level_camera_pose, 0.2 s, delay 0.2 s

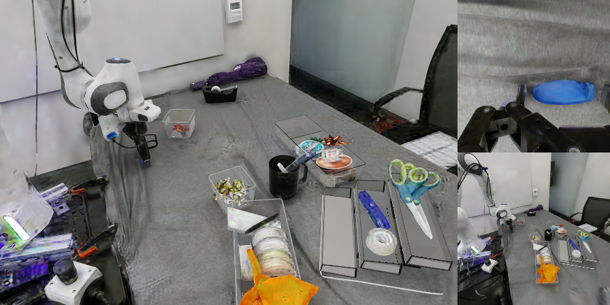R -330 613 876, -1 100 0, -42 0 91, 75. Camera 618, -4 57 82, 100 7 0
R418653469499600500458500591075

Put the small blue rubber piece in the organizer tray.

R418653468499600500458500591061
